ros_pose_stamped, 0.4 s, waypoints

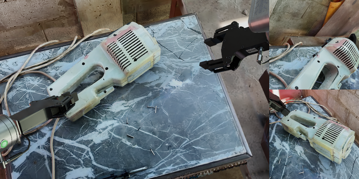R 403 -204 152, 31 53 -79, 87 -49 1, 45. L 408 75 94, 42 -73 -54, -46 -69 57, 15. Camera 119 21 790, 36 -10 -93, -26 -96 0
right_pose: {position: {x: 0.4027, y: -0.2044, z: 0.1521}, orientation: {x: -0.817, y: -0.478, z: -0.281, w: 0.161}}
right_gripper: {position: 0.0453}
left_pose: {position: {x: 0.4082, y: 0.0753, z: 0.0941}, orientation: {x: 0.868, y: -0.134, z: 0.299, w: 0.372}}
left_gripper: {position: 0.0151}

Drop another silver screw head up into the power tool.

right_pose: {position: {x: 0.4025, y: -0.2042, z: 0.1521}, orientation: {x: -0.817, y: -0.478, z: -0.281, w: 0.161}}
right_gripper: {position: 0.0459}
left_pose: {position: {x: 0.3842, y: 0.0467, z: 0.0871}, orientation: {x: 0.941, y: 0.000, z: 0.170, w: 0.292}}
left_gripper: {position: 0.0153}
